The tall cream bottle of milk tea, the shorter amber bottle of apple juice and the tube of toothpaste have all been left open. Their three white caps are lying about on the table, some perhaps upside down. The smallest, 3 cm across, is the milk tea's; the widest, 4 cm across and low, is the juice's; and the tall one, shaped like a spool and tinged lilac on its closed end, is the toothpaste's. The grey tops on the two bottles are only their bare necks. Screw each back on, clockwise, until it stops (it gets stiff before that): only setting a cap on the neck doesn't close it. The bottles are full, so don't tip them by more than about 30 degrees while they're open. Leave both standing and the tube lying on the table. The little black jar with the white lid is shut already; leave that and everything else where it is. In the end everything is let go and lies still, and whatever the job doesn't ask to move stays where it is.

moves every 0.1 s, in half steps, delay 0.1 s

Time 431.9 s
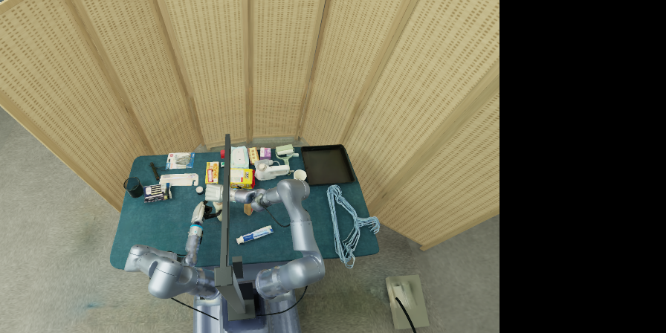C558 R461792386500600500406500534029e534695344 L457810384583529548450500586055e391760310

R500502496500548500500
R500502496498554500500
R500502498500554500500
R498502498500552500500
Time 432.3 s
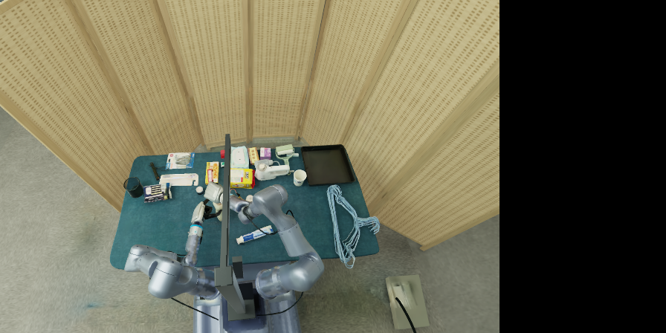C558 R461792386499600499425500566029e515690333 L457810384583529548450500586055e391760310

R498502496502552500500
R498500498502554500500
R496500498500554500500
R492500498500554502500
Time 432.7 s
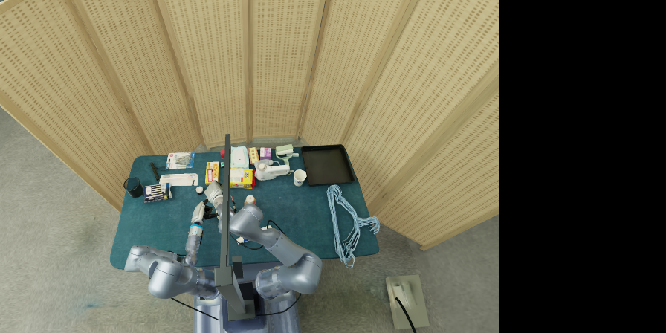C558 R462792386501600500455500589029e497693318 L457810384583529548450500586055e391760310

R490502495500554504500
R490502495500556506500
R490502497500556506500
R492500498500548506500
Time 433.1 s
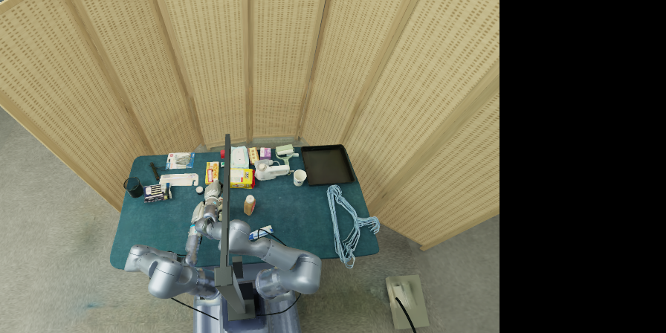C558 R462793386502600500491500600029e490703312 L457810384583529548450500586055e391760310

R492500500500538506500
R496500500500520502530
R498502500502508502530
R498502500502500502517
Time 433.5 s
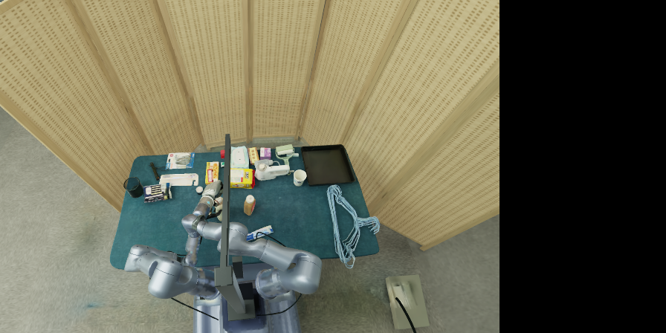C558 R461792386500600500508500600048e488712313 L457810384583529548450500586055e391760310

R500502500500500500505
hold
hold
hold
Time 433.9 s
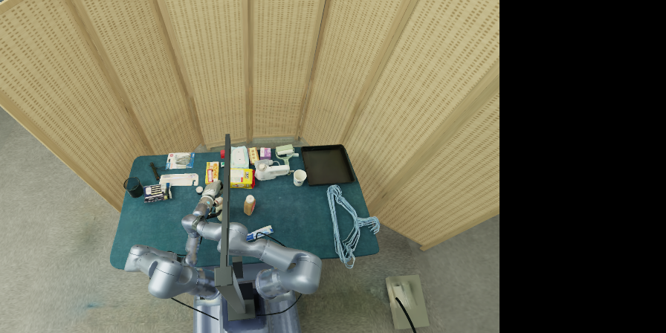C558 R461793386500600500508500600050e488712313 L457810384583529548450500587055e391760310

hold
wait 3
L500498500500498500540
L500498500500498500540
L500498500500498500528
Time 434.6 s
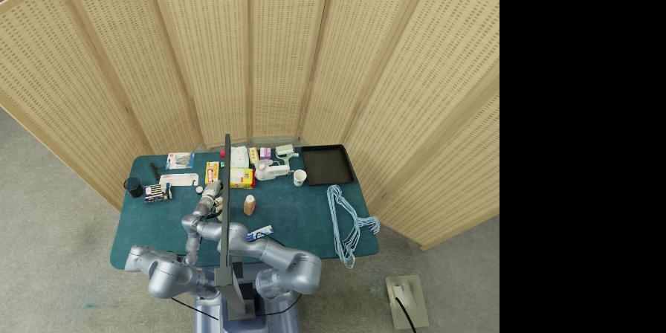C558 R461793386500600500508500600050e488712313 L457811384582530548450500586079e391760310

L500492502502500498508
L500494502500500498505
hold
hold
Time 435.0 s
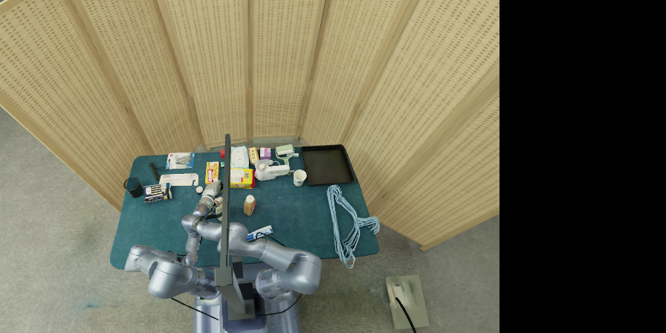C558 R461793386500600500508500600050e488712313 L458810384583530548450501586084e391760310

hold
R498490500 L492494498
R498480500 L484492493
R500464502500496502500 L469492484
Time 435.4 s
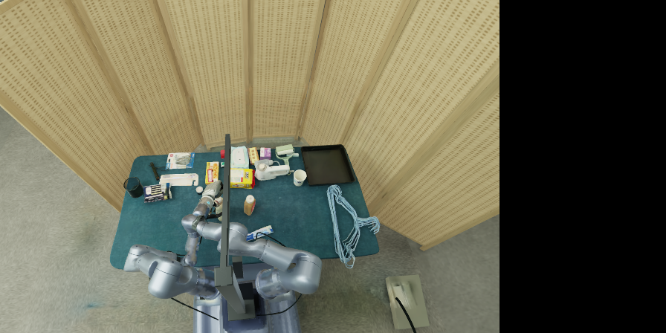C558 R461791386500600500508500600050e488710313 L456809384583529548450501586084e389758309

R502454500500492502500 L459490478
R508446502502486500500 L449486473
R514442503502482500500 L447484471
R524446503500480500500 L449488473
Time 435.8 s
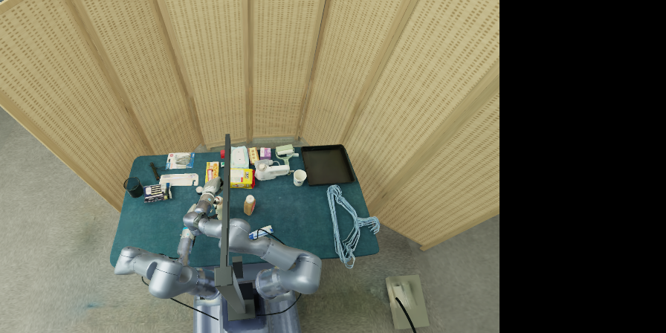C558 R463782386499600500500500600050e492698313 L447806379583529548450501586084e383753305

R528452505500480500500 L453490476
R526466503500484498500e538444506 L465492482
R522474503500486498500e534458508 L475496487
R512488501500492500500 L490498492
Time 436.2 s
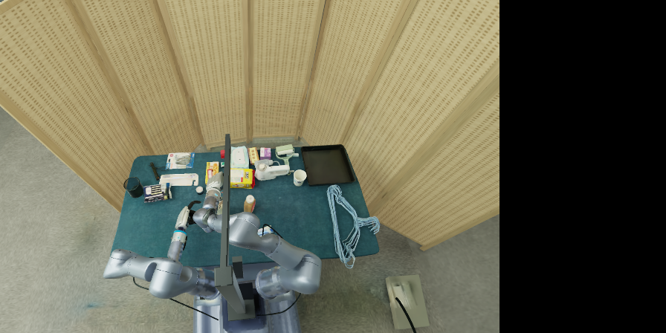C558 R467774387500600500488500599050e498687312 L439804375583529548449500586085e379747302

R506496500 L496502496
hold
hold
hold
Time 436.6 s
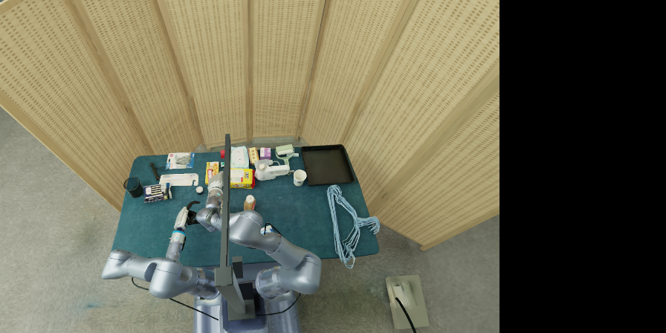C558 R468774386500600500487500599050e499685313 L439804375583529548449500586085e378747302

hold
hold
hold
hold
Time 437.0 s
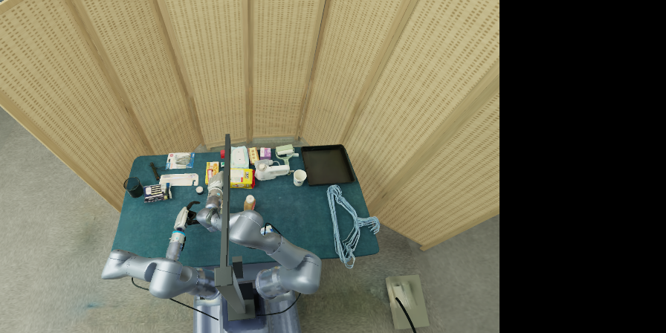C558 R468774387500600500487500599050e500684312 L439804375583530548450501586085e378747302

hold
hold
hold
hold
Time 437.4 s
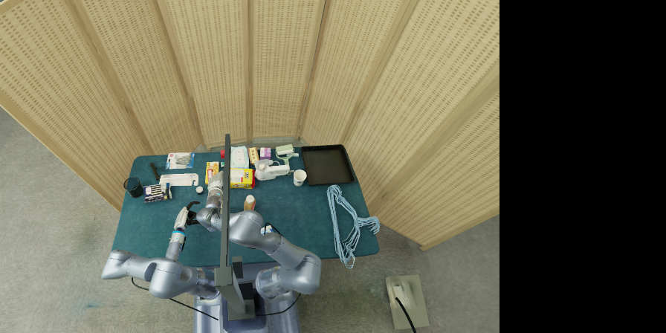C558 R468774387500600500487500599050e500684312 L439804375583530548450501586085e378747302

hold
hold
hold
hold
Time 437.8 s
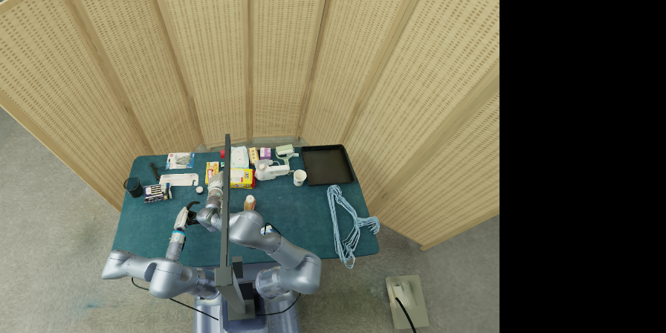C558 R468774387500600500487500599050e500684312 L439804375583530548450501586085e378747302

done
